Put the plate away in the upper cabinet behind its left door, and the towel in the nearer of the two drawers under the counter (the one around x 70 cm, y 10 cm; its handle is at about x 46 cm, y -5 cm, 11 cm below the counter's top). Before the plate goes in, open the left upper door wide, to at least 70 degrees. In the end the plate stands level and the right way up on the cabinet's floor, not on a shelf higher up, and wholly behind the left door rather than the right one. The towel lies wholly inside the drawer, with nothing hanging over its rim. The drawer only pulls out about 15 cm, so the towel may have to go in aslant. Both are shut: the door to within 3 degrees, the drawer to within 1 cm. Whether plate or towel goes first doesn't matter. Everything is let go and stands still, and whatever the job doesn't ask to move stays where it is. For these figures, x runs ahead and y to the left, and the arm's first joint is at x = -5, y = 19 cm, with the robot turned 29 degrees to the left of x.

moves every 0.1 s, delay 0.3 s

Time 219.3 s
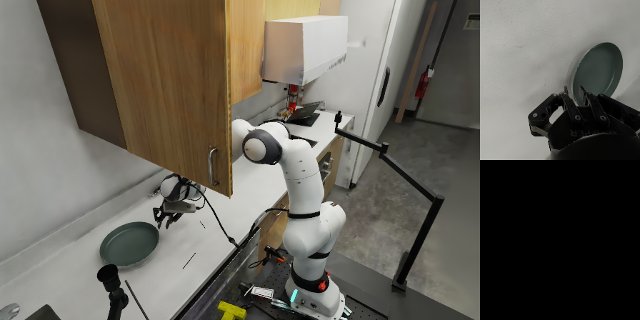C531 R411725472463591482418459460032e522598445

R485517502
R487516502
R487516502
R488516502
R488516502
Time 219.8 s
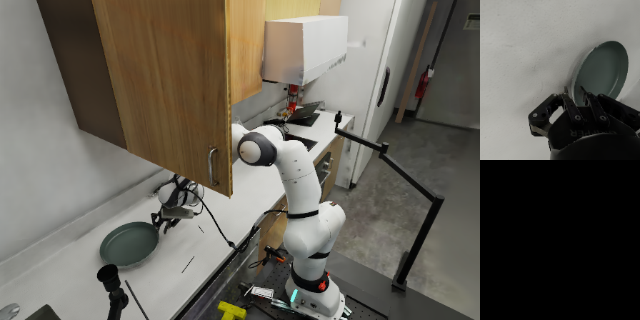C531 R408730470463591481418458461032e518602447

R488515502
R489512503
R490510503
R491508504
R492507504
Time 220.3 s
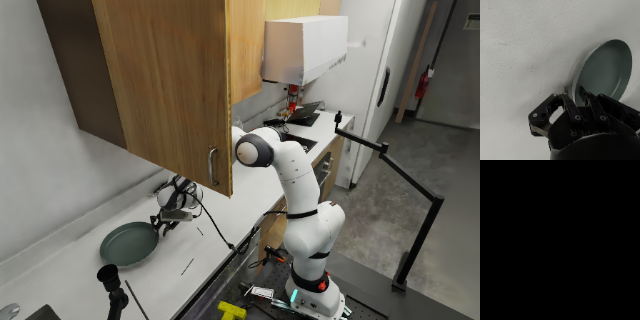C531 R407733470463591481418458461032e517604448

R492507504
R493507503
R493506502
R495505501
R497503501
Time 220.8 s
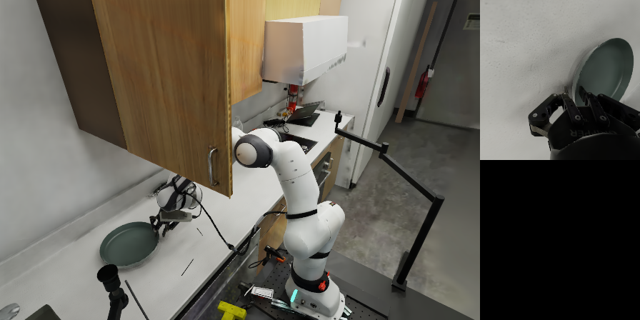C531 R406733470463591482418459460032e516605449

hold
hold
R502498500
R502498499
R502498499
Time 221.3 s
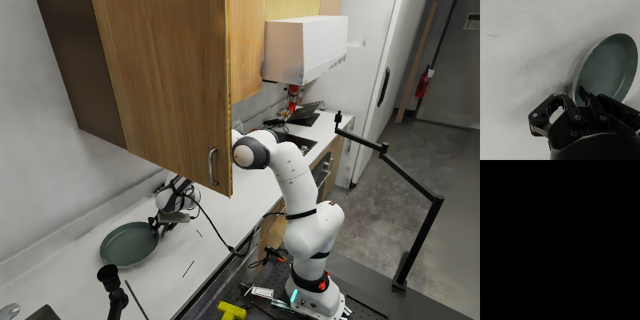C531 R404735471463591482418459460032e514607449

R502498499
R502498499
R502498499
R502498499
R502498499
R502498499500500499468
R502498499500500499468
R502498499500500499470
R502498499500500500480
R502499499500500500490
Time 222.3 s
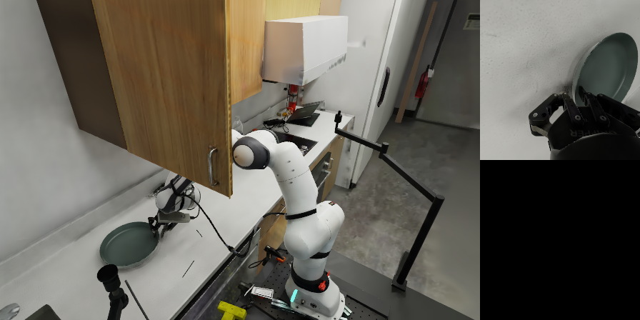C531 R404735471463591482418459460020e514607449

R502500499
hold
hold
hold
hold
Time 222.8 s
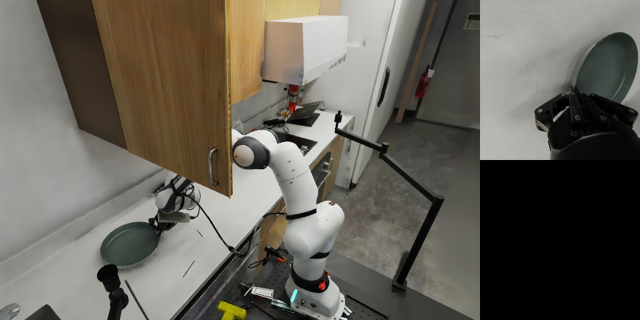C531 R405735471464591482418459460003e514606449

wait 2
R503485502
R505470503
R513458505
R520451505
R536450505499503500498
R549452504499505500498
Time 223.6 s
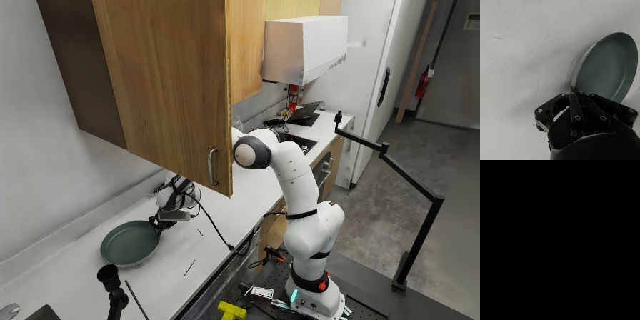C531 R405730471463592483418460460003e517603447

R561455502499505500498
R569457502499505500498
R573457501500505500498
R573457502501505501498
R573456501501505501498
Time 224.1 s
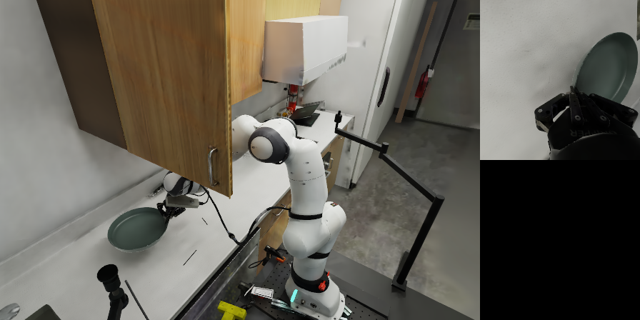C531 R421713474463591484415460466003e531591437

R572455501501504501498
R570454502502505501498
R568453504502505501498
R565450504502506502498
R561448504502506502498
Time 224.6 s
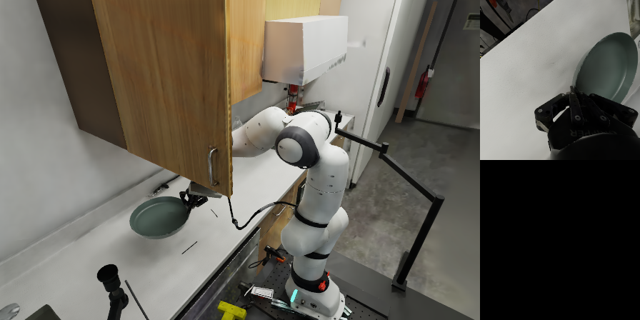C531 R447698476462592487412460474003e549582418

R556444504502507502498
R553442504502508502498
R549439506502509501498
R546437507503511500498
R541433508503512499498
